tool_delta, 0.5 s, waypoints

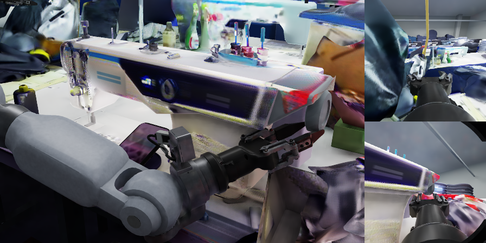R 215 283 620, 90 -26 35, 32 -13 -94, 49. L -553 193 1523, 65 28 71, 73 0 -68, 90. Camera 419, 0 40 92, 100 0 0

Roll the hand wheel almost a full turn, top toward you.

R501484519505499499497
